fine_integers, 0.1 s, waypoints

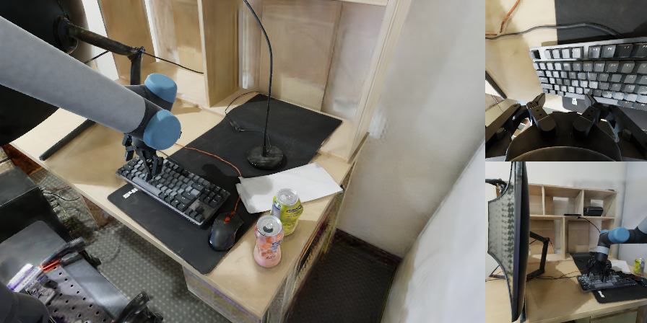R 439 153 62, -24 33 -91, -9 -94 -32, 85. Camera 98 -469 623, 63 44 -64, 58 -82 0
43939,15322,6155,-27789,632,3620,8459

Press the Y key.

45264,15207,6934,-27680,616,3636,8476
